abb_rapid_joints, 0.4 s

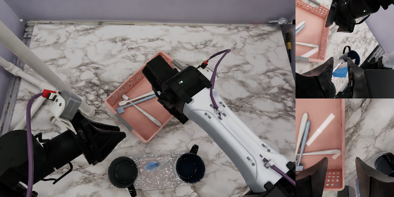R joints 37 116 109 -78 25 79, 344 -88 142, 31 -28 -91, -68 -73 -1, 50. L joints -32 54 51 -12 19 -32, 237 76 286, 60 -76 -26, -53 -62 57, 24. Camera 148 0 756, 34 1 -94, 2 -100 0
T_ROB_R: MoveAbsJ [37.1,116.3,109.2,-77.8,25.3,79.5], vmax, fine, tool0;
T_ROB_R: g_MoveTo 50.1;
T_ROB_L: MoveAbsJ [-32.1,53.6,50.7,-12.1,18.8,-31.7], vmax, fine, tool0;
T_ROB_L: g_MoveTo 23.9;

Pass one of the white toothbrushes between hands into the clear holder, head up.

T_ROB_R: MoveAbsJ [37.0,115.9,108.3,-75.3,25.2,74.9], vmax, fine, tool0;
T_ROB_R: g_MoveTo 31.1;
T_ROB_L: g_MoveTo 24.2;
